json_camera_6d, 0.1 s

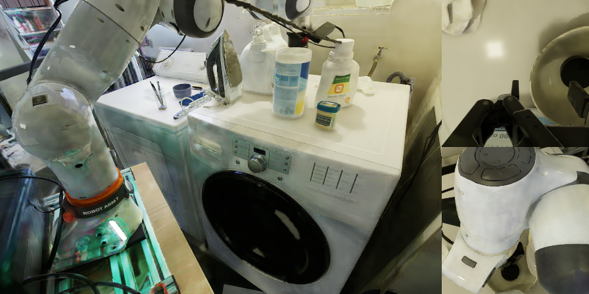R 309 -299 883, 16 74 65, -63 58 -51, 58. Camera 361, -8 -82 -56
{"arm": {"position": [0.309, -0.299, 0.883], "rotation": [0.758, 0.329, -0.564, -0.632, 0.585, -0.508], "gripper": 0.058}}

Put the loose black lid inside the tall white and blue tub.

{"arm": {"position": [0.296, -0.285, 0.881], "rotation": [0.770, 0.365, -0.523, -0.633, 0.535, -0.559], "gripper": 0.058}}
